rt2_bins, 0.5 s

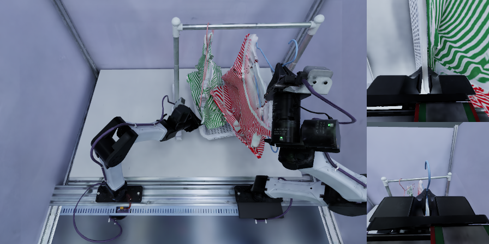R 203 -235 579, 92 -11 38, -11 -99 -1, 4. L 324 -60 93, 61 -57 -56, 7 -66 75, 14. Camera -175 3 951, 51 2 -86, 0 -100 -2

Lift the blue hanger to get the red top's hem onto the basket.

0 130 129 116 129 128 128 255 128 128 128 128 128 128 255
